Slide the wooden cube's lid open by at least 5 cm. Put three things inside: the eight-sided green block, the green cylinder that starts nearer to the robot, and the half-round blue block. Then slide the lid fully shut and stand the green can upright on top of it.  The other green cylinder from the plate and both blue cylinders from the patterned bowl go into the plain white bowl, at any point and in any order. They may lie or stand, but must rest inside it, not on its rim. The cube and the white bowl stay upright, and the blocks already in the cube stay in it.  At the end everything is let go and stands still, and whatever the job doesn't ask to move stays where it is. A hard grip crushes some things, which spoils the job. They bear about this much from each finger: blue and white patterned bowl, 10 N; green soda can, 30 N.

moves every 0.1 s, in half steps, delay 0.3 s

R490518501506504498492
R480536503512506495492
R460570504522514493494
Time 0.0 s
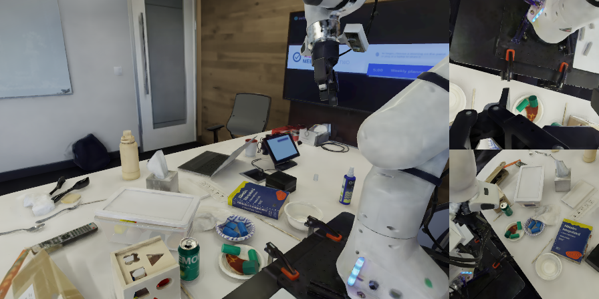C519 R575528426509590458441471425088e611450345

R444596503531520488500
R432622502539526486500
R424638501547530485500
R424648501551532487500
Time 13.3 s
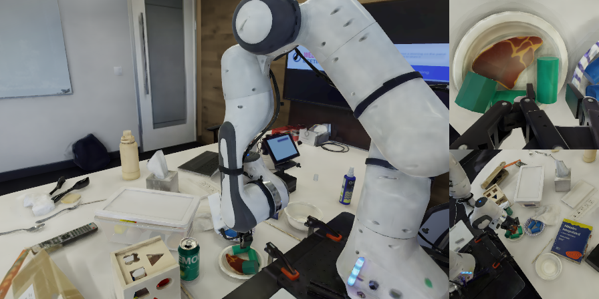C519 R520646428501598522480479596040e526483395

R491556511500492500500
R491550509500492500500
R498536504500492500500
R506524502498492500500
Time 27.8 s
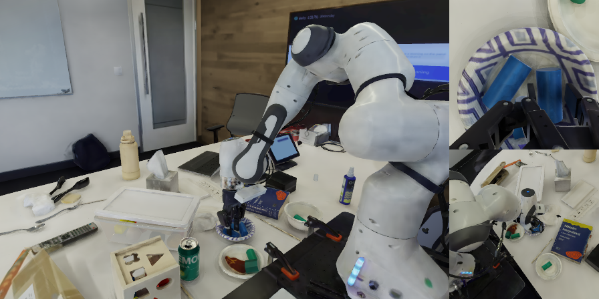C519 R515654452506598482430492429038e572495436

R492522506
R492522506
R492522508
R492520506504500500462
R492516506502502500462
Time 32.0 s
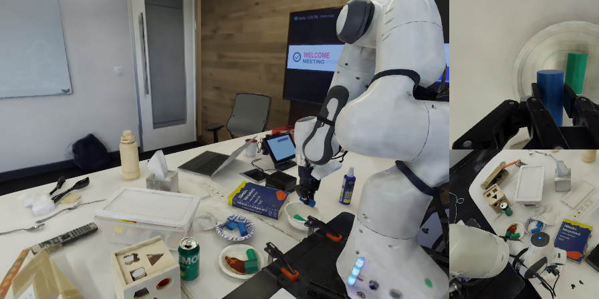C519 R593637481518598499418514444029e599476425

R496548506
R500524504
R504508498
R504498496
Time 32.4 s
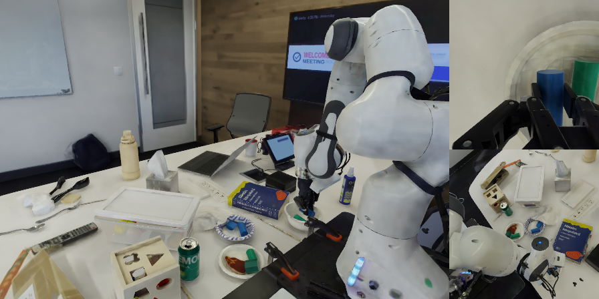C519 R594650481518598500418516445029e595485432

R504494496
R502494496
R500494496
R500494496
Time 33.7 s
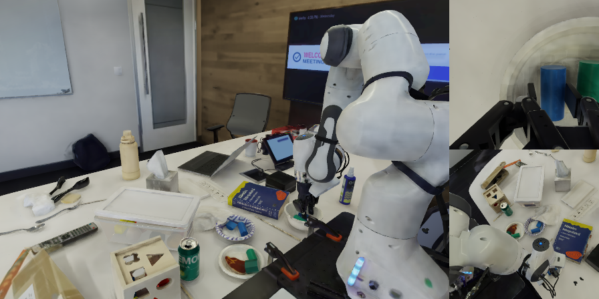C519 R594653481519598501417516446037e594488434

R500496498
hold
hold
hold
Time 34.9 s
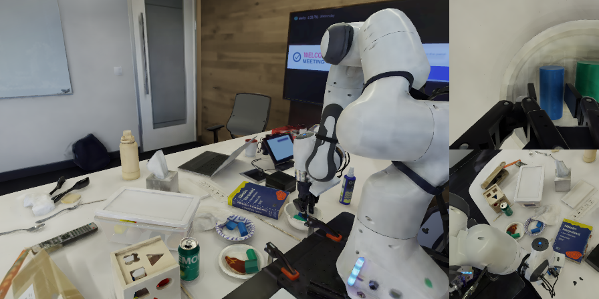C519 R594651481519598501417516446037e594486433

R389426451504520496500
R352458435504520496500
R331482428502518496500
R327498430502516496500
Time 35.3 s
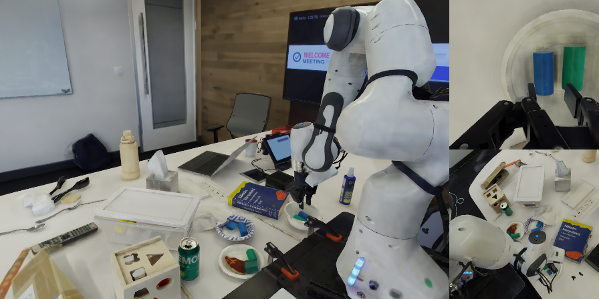C519 R588640481518598503415518451037e591478428

R334506436502514496500e393498480
R340510442502514496500e395506482
R342514445504514494500
R357518453504514494500
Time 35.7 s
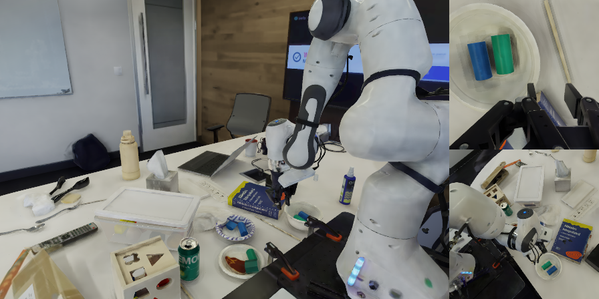C519 R562637471519598504411519458037e578474424

R365524460504516494500
R388530475504516496500
R407538484504516496500
R436542494502516498500
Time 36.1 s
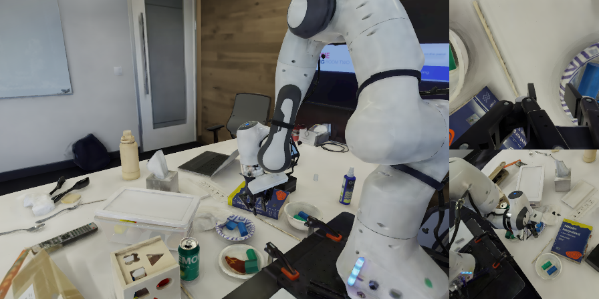C519 R537637461520598505409521464037e563474420

R458542501502514498500
R476536505500510498500
R489528509500508496500
R495522510
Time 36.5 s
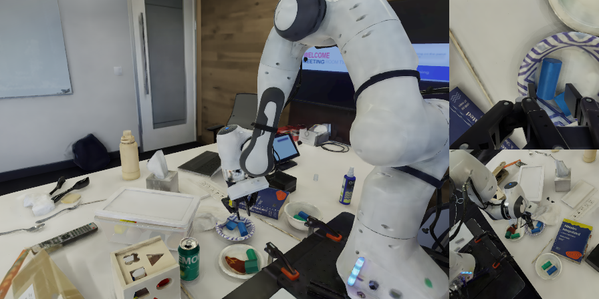C519 R524639456521598507407522470037e555476418

R495518510
R494516508
R494516508
R494514506
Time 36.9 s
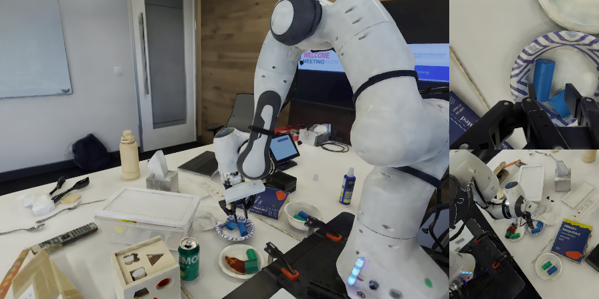C519 R522641456521597507406522473037e553478419

R496512504
R498508502
hold
hold
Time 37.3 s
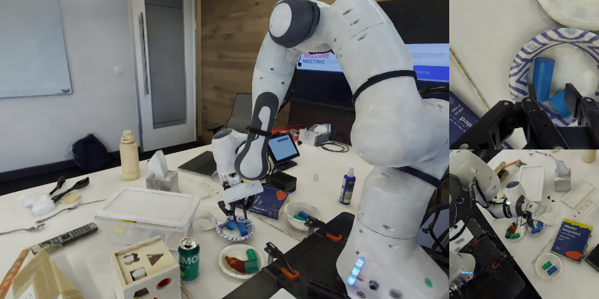C519 R522643457523597506406523474037e552479419

R502496502
R502496500
R502496500
R502496500
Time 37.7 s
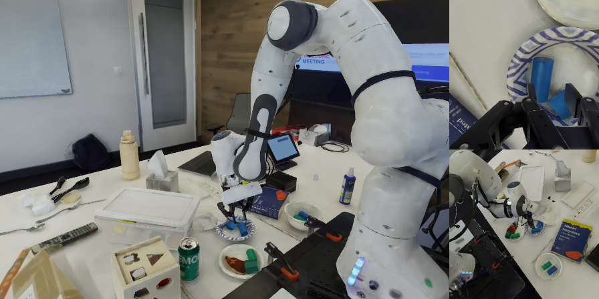C519 R521644457523597506406524475037e552481420

R502496500
R502496498
R502496498
R502496498
R502496498
R502496498
R502496498
R502496498
R502496498
R502496498
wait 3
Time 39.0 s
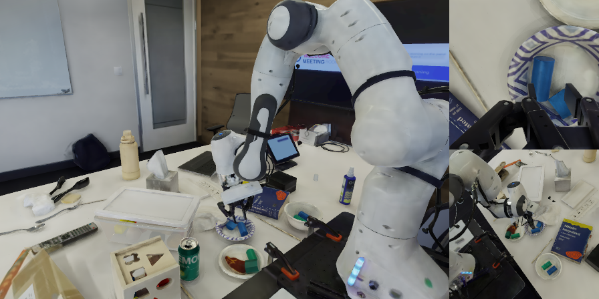C519 R521644457523597506406524474037e552480420

hold
hold
hold
R500518508494502502500
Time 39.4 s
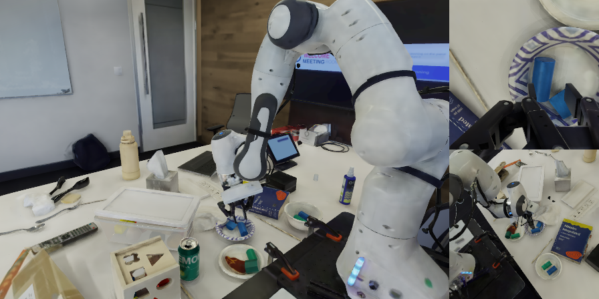C519 R522643457523597506406524474037e552480420

R501536514490504503500
R503550516490504505500
R501564516492504502500
R499574512494502502500
R492576508
R491572509
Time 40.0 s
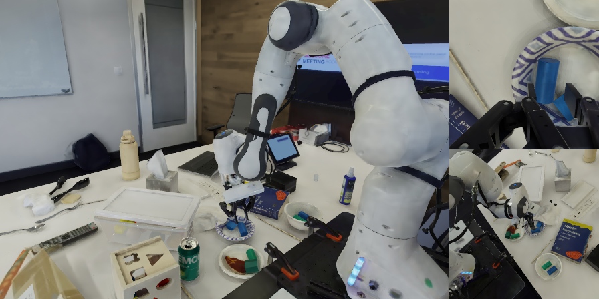C519 R524645458523597503406523475037e553482421

R491564513
R494550508
R496536500
R494528500
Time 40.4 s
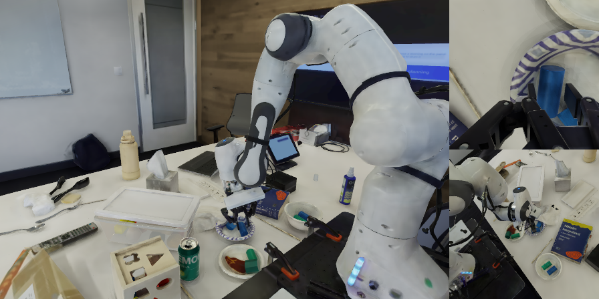C519 R525652457523597500406523475037e552487424

R492522502
R492518504
R492518504
R492518504
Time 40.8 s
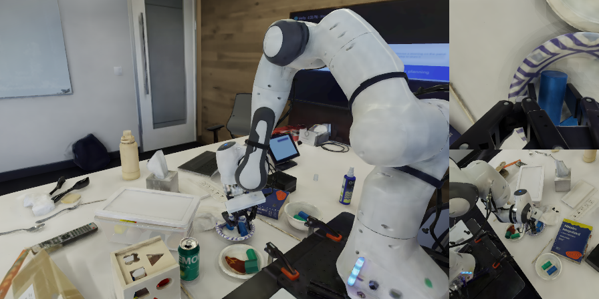C519 R526655457523597499406522475037e551490426

R492518504
R494514504504502502463
R494510506502502502463
R496504504502502500466
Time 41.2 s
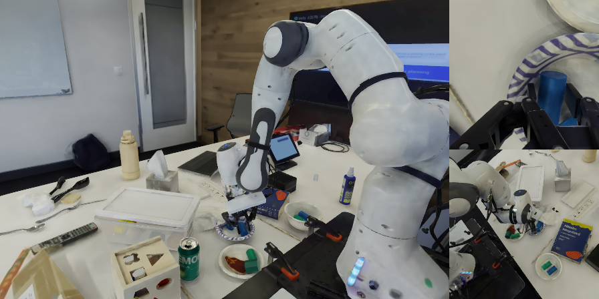C519 R526656457522598500406521474037e551490426

R496502504502502500471
R498502502500502500471
R498502502500500500471
hold
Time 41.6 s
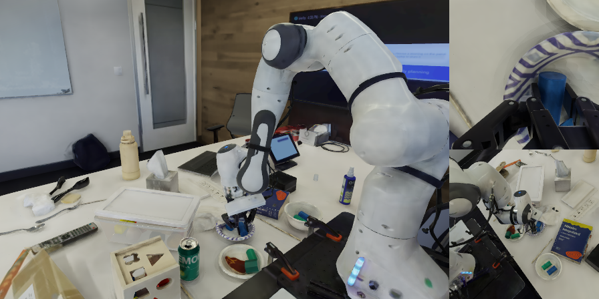C519 R525657457522598501406521475029e551491426

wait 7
R498484498
R496464498
R498424498494492506490
R502386498491486511490
R553368507487478517490
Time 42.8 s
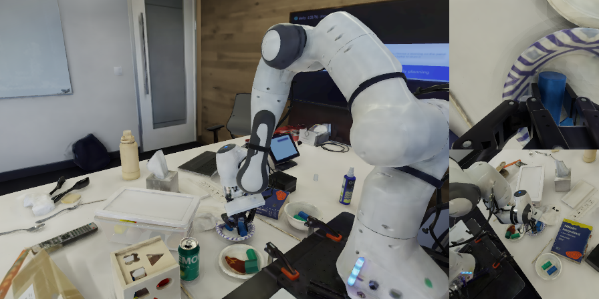C519 R525657458522598501406521475029e551491426

R607364514483474519490
R657386517483474519490
R679412515485476519490
R679436511487478517490
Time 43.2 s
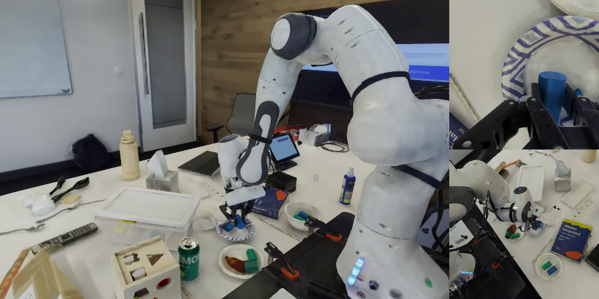C519 R523648461515599500406515468029e559485426

R669450508489480517490
R657462511489480517490
R651466513491480519490e620474469
R639480514491476521490e619490473
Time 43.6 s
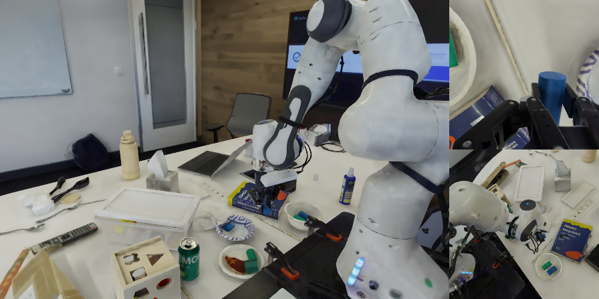C519 R549639468508600495409505458029e582477426

R629494512491472523490
R580520503491474523490
R540548496491476523490
R504560494491482517490
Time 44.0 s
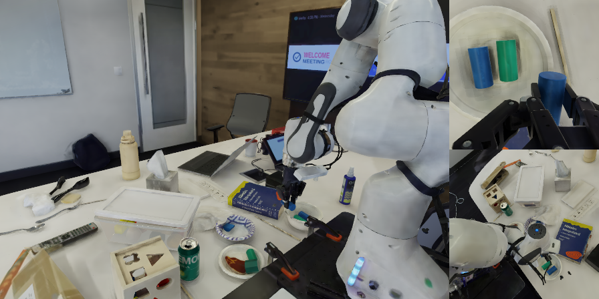C519 R574637473501600492413496450029e600476425

R486562495493488512490
R482548499496492508490
R488534503498494506490
R496514500500494502490
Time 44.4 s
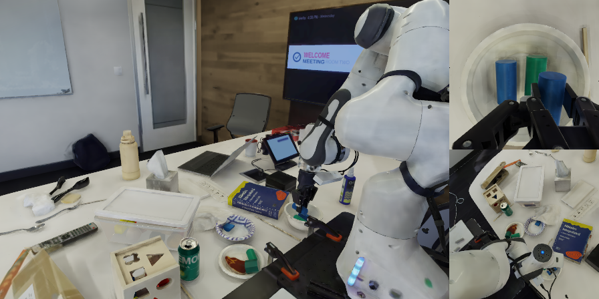C519 R583644473493599489419488443029e612482426

R502502496502494500490
R504494496502494500490
R502492496502494500490
R502492494502494500490
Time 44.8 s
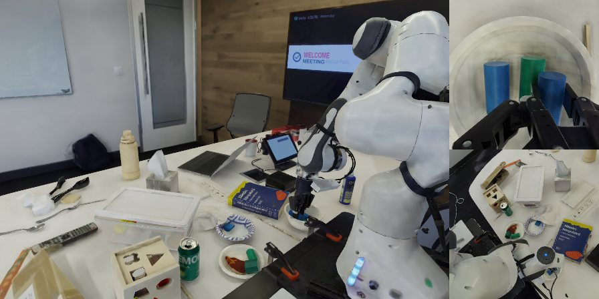C519 R581650473490599486419484443029e613488429

R502492494502494500490
R502492494502494500490
R502492494500494500490
R502492494500494500514
R502490494500496500510
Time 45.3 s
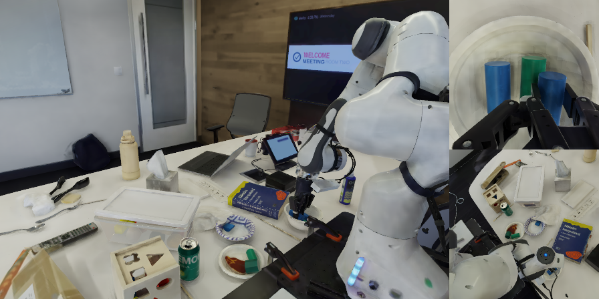C519 R581650473491599487419485443029e613488429

R502492494500498500510
R502492494
R504492496
R504492496
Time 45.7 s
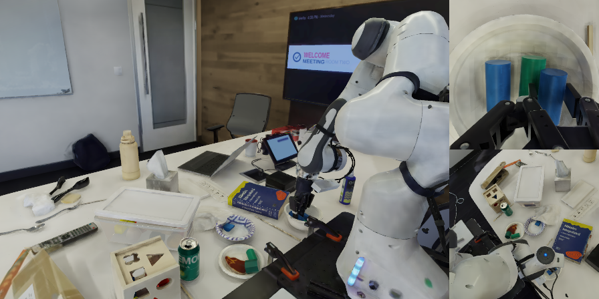C519 R581650473491599487421485441037e613488429

R502492500
R502494500
hold
hold
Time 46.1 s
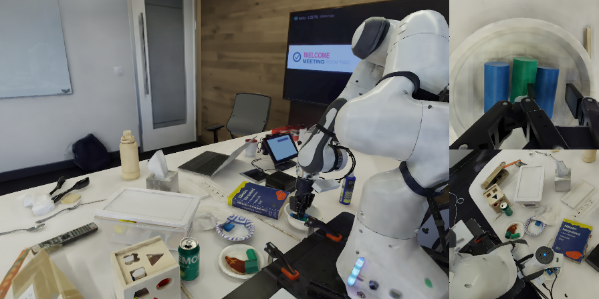C519 R581650472491599487421485440039e613488429

hold
hold
hold
hold
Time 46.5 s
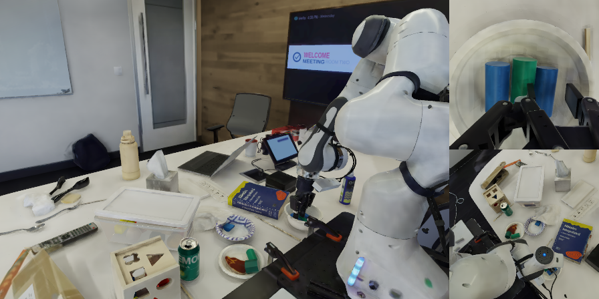C519 R582649472491599487421485441039e613486429

hold
R500482504
R502462506
R486438495502500500461
R473422480502500498461
R435424446502502496464
R403432418502504496474
R376444399502506494484
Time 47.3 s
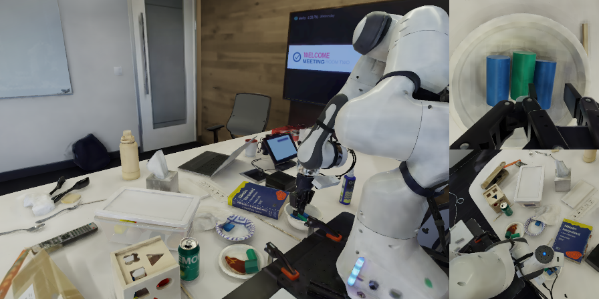C519 R580645473490599488421485440031e611484427

R359452394502506494494
R359456394504506494500
R366458400506506494500
R372460404506506494500
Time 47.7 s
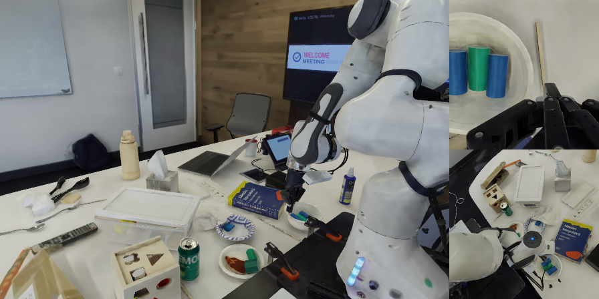C519 R566637463491599489421486440000e603475423

R372462406508506494500
R372464408508506494500e382460443
R370464408508506496500
R366464408508506496500
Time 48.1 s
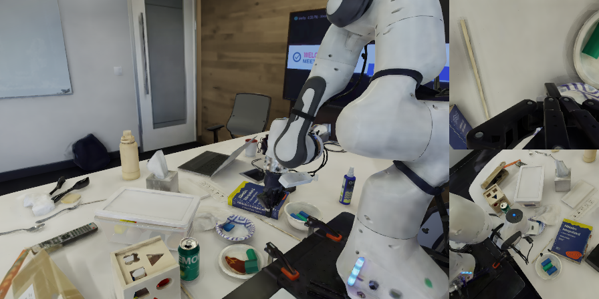C519 R543632447492599489421487441000e586469420

R364464408508508496500
R366466410506508496500
R366466410506508496500
R366468410506508496500e426486430
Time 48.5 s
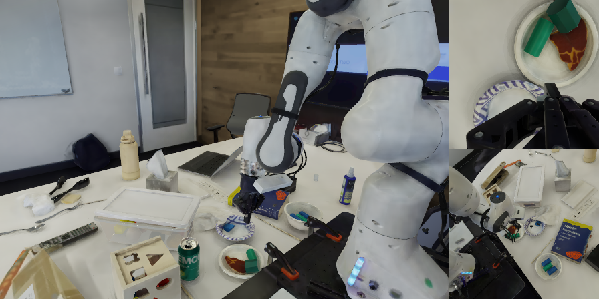C519 R522628431494599491420490440000e570464412

R362470412506508494500
R356470411506508494500
R354472413506508494500
R352474413504508494500
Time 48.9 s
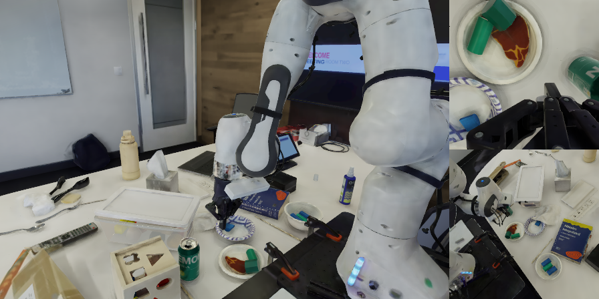C519 R502623416495600494420492441000e557462402

R352476413504508494500
R350480413502508494500
R350488411502508494500
R359498416502508494500
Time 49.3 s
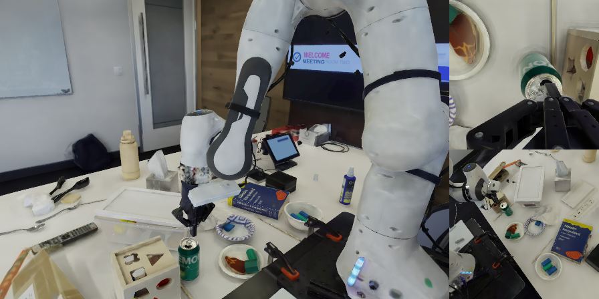C519 R481618401496600497419495441000e548461393

R369506424500508494500
R390516439500508494500
R405522452500510494500e433552486
R430528468502510494500e443546489
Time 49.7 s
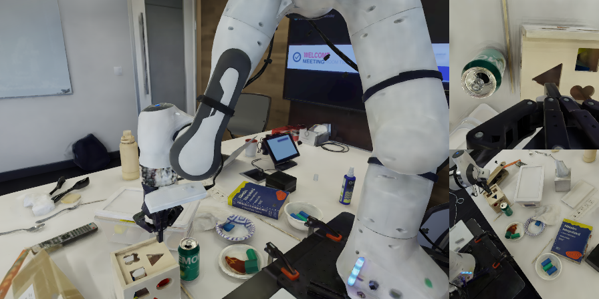C519 R461613388496600499419497442000e541463386

R449532483502510492500
R468530496502508494500
R478526503502508494500
R487520509502508496500
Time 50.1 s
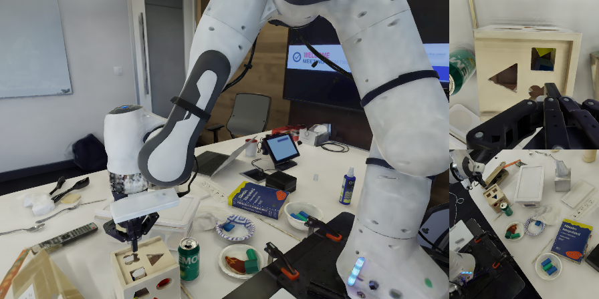C519 R449613379497600499418498443000e535467383

R489516509502506496500
R490514507502506496500
R490514505502506496500
R490514503502504496500
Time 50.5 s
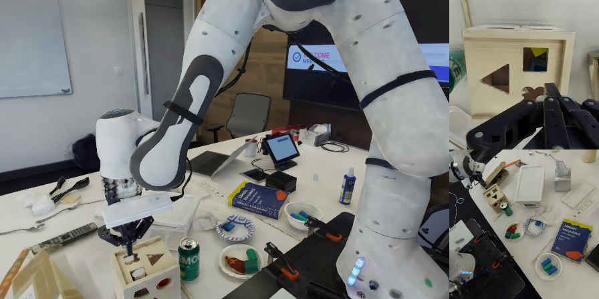C519 R447614378498600499418498443000e532469383

R492510502
R496506502
R498502504
R500500504
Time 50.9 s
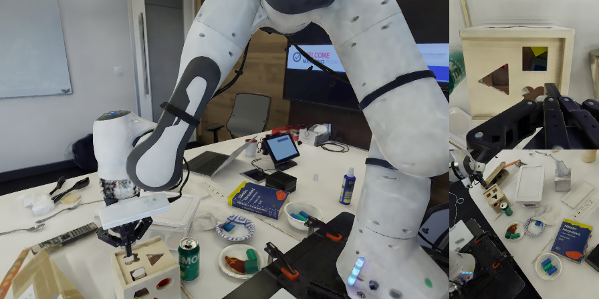C519 R446616379500600500416500445000e531470383

R502498502
R502496502
R502496500
R502496500
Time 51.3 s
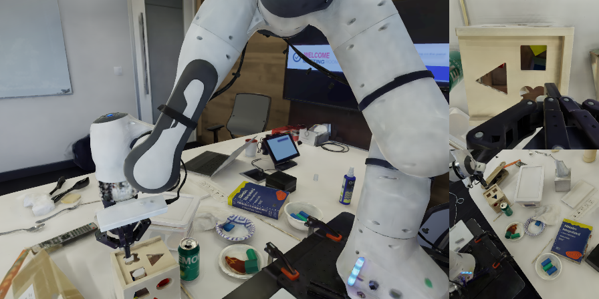C519 R445617379500600500416500445000e530471383

R502496500
R502496500
R504498500
R504498500
R504498500
R504498500
R504498500
R504498500
R504498500
R504498500
R496514500
R488530501
R484544501
R480556501
R476558499
R474554498
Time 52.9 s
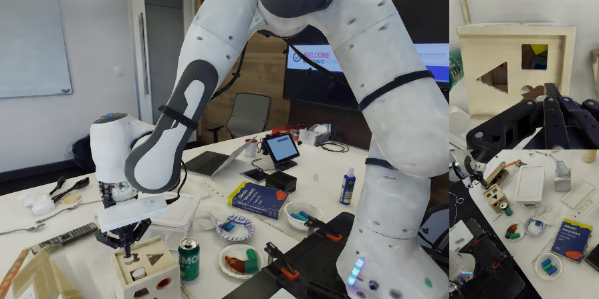C519 R446617379501600501417501445000e530472383

R474548498
R474540498
R474534498
R476530499
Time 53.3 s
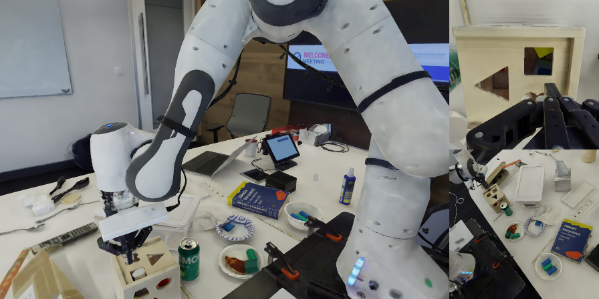C519 R446622380502600501417502445000e527475384

R476528499
R478528499
R486526497
R494522496
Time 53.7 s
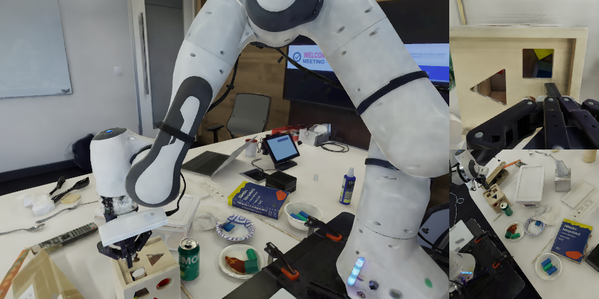C519 R445625380502600501417502445000e526477384

R494520496
R494518496
R492516496
R492516496
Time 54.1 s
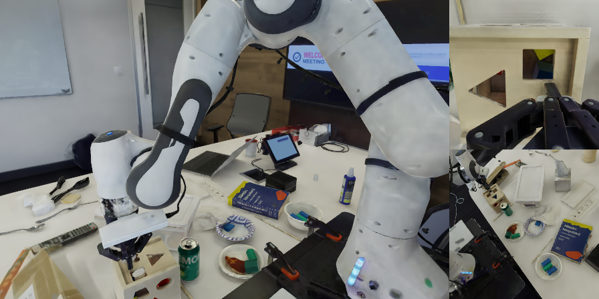C519 R446626380502600501417502445000e525477384

R494514496
R496512496
R496512496
R498512498
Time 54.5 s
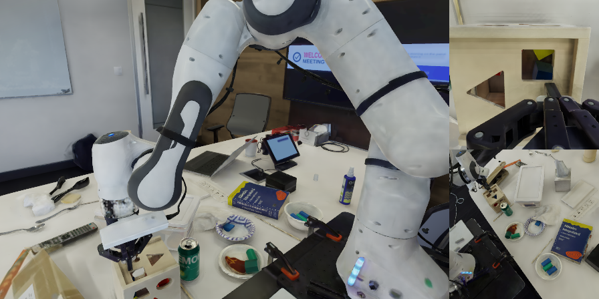C519 R445627380501600501417501445000e525478384

R498512498
R498512498
R506514502
R512514505
R521516513
R529516518
R544516527
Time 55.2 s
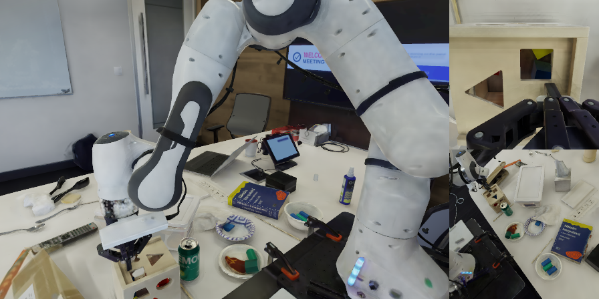C519 R445627379500600501416501445000e525478384

R556516535
R565516540
R571516544
R567516540
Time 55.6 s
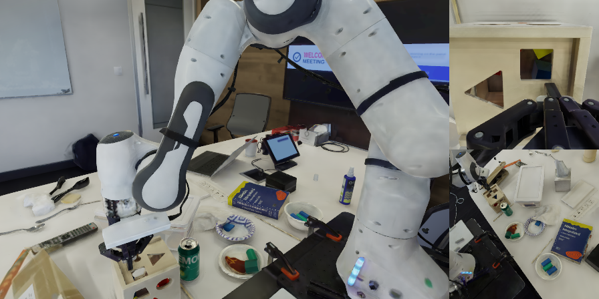C519 R446627380499600501416499445000e526477384

R560514536
R548512529
R539508522
R525508513
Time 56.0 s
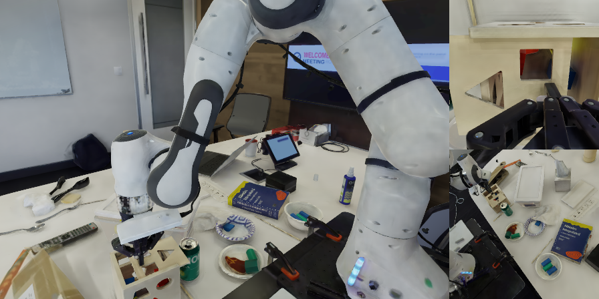C519 R452627384498600501416499446000e528475385

R512508505
R510508503
R510508503
R510508503
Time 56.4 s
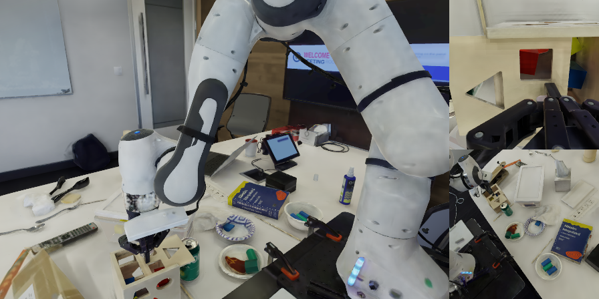C519 R455627386499600501415499447000e529474386

R510508503
R510508503
R510508503
R510508503
R510508503
R516512507
R523516511
R535516520
R548516527
R560516536
R567516540498496496500
R571516542498496496500
R571516544498496496500
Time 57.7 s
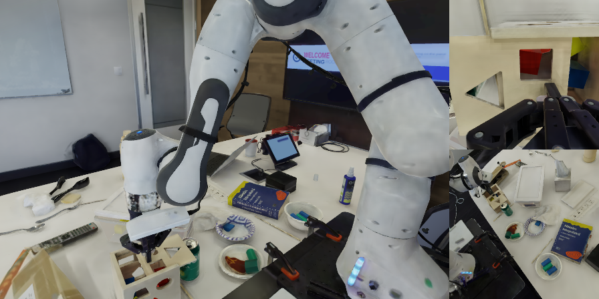C519 R456627387498600501415499447000e530473386

R571516542498496496500
R569516540498494494500
R558514535498494494500
R548512527498494494500
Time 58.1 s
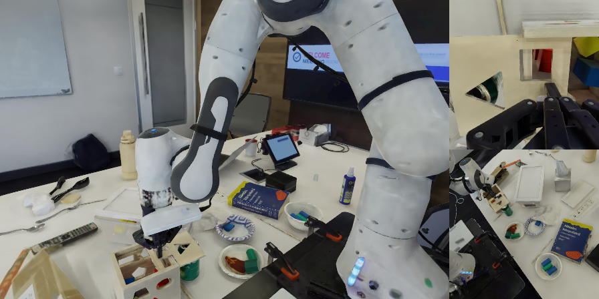C519 R462627391498600501415499447000e532471388

R539510522498494496500
R533508516498494496500
R516508505498494496500
R504508498498494496500
